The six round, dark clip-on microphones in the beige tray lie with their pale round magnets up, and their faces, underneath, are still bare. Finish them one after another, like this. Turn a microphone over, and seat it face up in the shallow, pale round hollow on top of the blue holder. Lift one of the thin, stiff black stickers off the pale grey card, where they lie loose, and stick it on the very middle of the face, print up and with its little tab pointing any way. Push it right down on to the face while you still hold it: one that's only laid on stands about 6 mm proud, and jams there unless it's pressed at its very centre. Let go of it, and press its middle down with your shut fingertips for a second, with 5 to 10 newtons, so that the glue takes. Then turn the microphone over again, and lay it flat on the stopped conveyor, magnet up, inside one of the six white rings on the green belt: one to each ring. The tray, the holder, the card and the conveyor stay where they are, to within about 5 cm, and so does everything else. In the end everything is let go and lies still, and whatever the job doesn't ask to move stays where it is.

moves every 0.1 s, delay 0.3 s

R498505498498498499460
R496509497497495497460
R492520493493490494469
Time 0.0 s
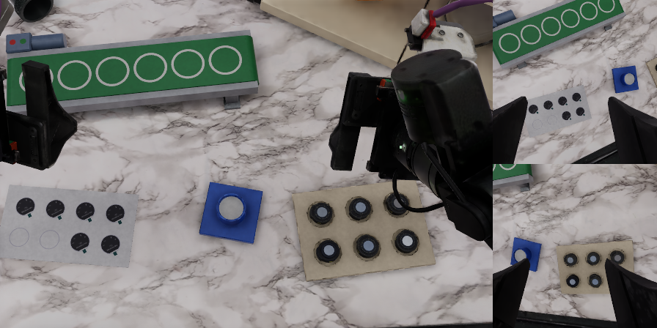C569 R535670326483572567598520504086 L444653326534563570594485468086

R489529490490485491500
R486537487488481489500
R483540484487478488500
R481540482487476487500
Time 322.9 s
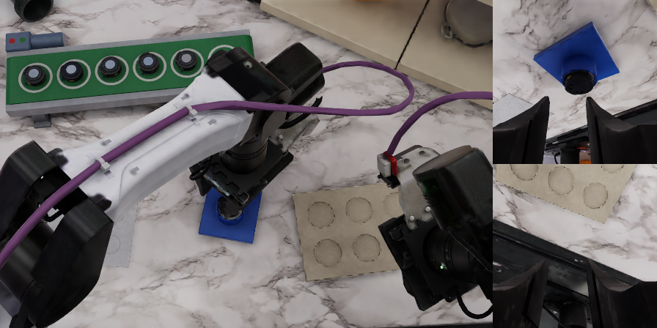C569 R552690290484595527587500550043 L489704317498600497574500433037

L457495506503485497500
L457495508504485497500
L458495510505485496500
L472494509505490497500
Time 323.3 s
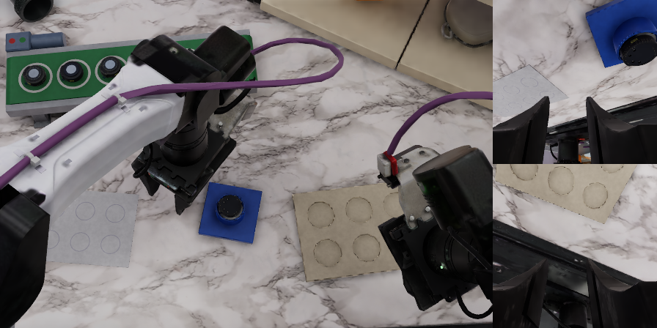C569 R552690290484595527587500550043 L475702317497600495583500444037

L472496508505490497500
L470497508505490497500
L461500506504488498500
L468496507504490498500
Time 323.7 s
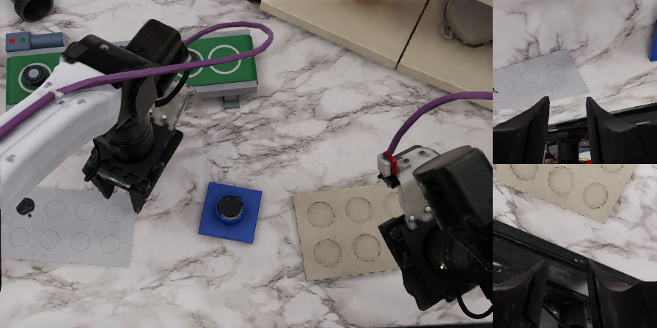C569 R552690290484595527587500550043 L460703318498600495591500459037

L469496509504491498500
L468498509505492498500
L460501507504490498500
L468498506504492498500
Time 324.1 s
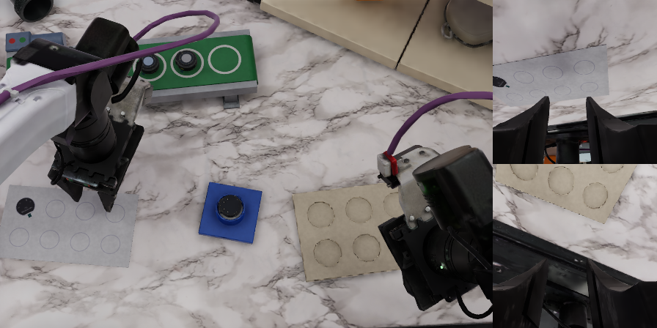C569 R552690290484595527587500550043 L450705318498600495595500470037

L470498508504493498500
L474498508505495498500
L473500506504494498500
L472499506504494498500
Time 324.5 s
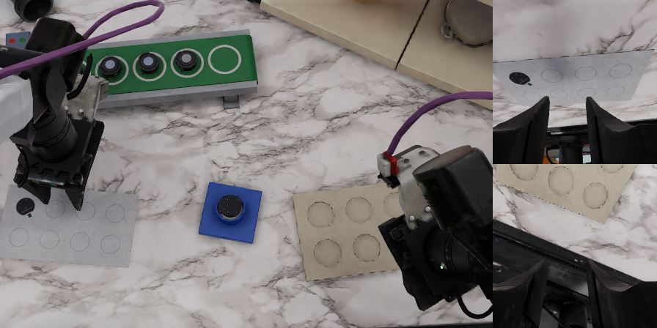C569 R552690290484595527587500550043 L439707318499600495598500482037

L478498506504495499500
L484498506504497499500
L487498505504498499500
L488498504503499499500
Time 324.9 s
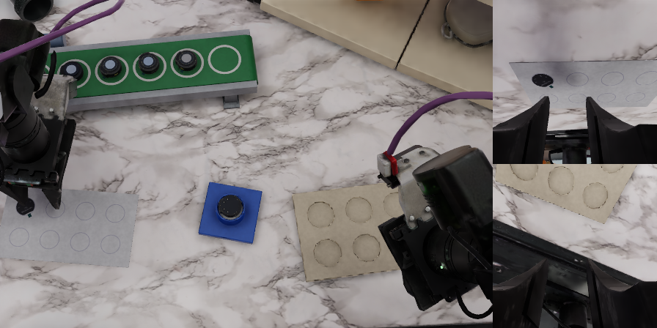C569 R552690290484595527587500550043 L430709319500600496600500491037

L489498504503499499500
L490499504503500499500
L491501503
L491502503
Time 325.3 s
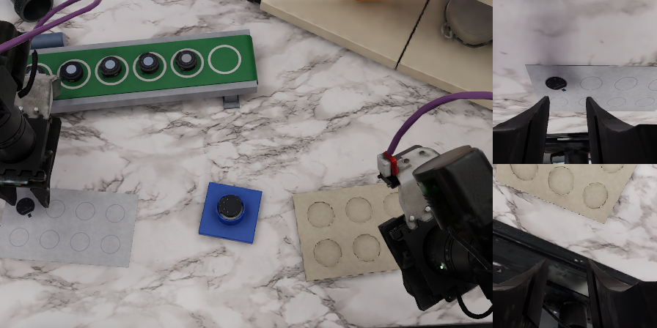C569 R552690290484595527587500550043 L426710319500600497600500495037

L494501503
L496499503
L497499502
L498498502
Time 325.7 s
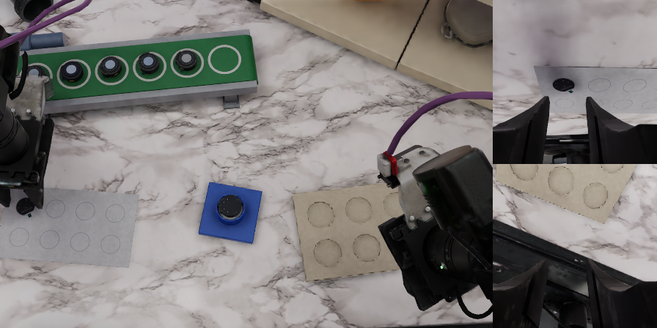C569 R552690290484595527587500550043 L424711319500600497600500496037

L498498501
L498498502
L498498502
L498498501
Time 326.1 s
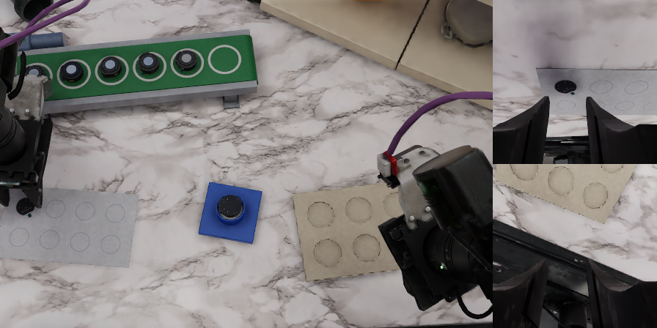C569 R552690290484595527587500550043 L424712320500600498600500495037

L499498501
L500498501
L501498501
L501498501
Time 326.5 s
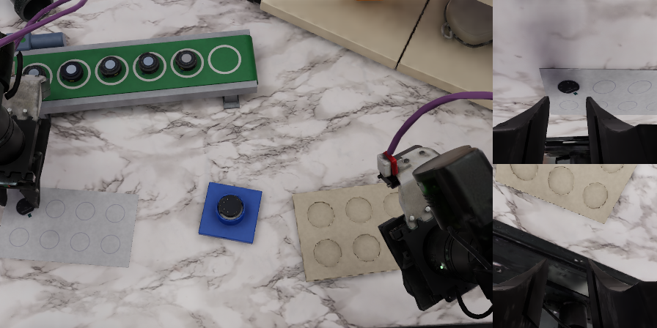C569 R552690290484595527587500550043 L423712320500600498600500495037

L501498501
L501501502
L502504502
L502505502
L502507501
L502508500
L502507499
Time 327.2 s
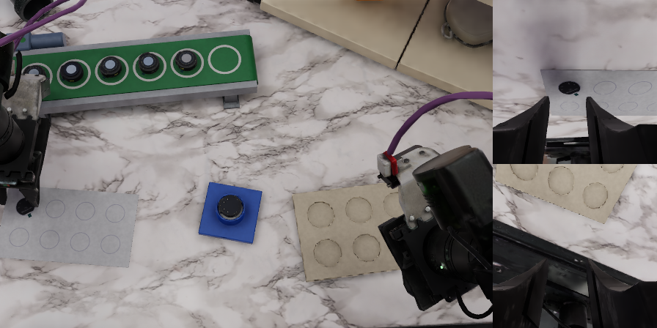C569 R552690290484595527587500550043 L423712320500600499600500494037

L502506499
L502505499
L502505498
L502505498
